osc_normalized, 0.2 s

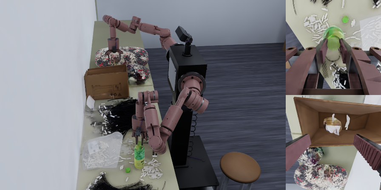R 427 -435 325, 0 0 -100, 100 9 0, 81. L 300 396 203, 1 -1 -100, 94 -34 2, 25. Camera 401 1561 1343, -8 -82 -56, -99 10 0

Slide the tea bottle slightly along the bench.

[0.000, 0.000, 0.000, 0.000, 0.000, 0.000, -0.99, -0.008, 0.001, -0.004, -0.010, -0.020, 0.004, -0.29]
